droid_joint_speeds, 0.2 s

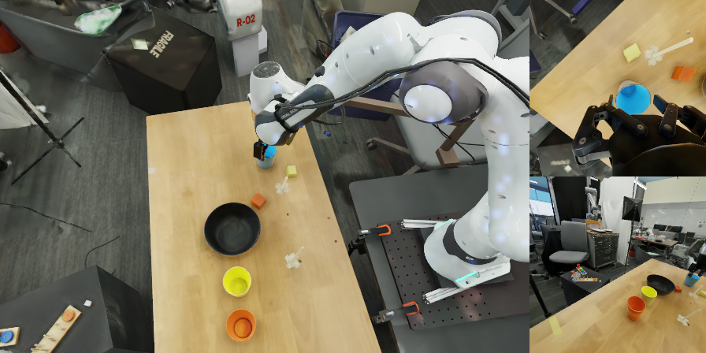R joints -41 37 -1 -109 2 145 -11, 464 -414 84, -2 2 -100, 53 85 1, 88. Camera 546 222 1006, -6 -50 -86, -99 11 0

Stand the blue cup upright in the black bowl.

[-0.01, 0.07, 0.01, 0.05, 0.01, -0.01, -0.01, 0.00]
